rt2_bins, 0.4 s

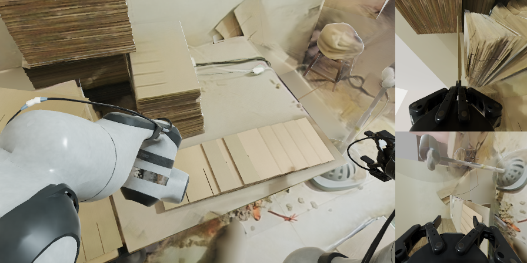R 466 -565 131, 88 25 -40, -39 -10 -92, 89. L 438 318 255, 41 91 -1, -1 -1 -100, 2. Camera -29 -6 929, 59 -5 -80, -8 -100 0

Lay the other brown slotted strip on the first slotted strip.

0 128 128 128 128 128 128 0 128 128 128 128 128 128 255
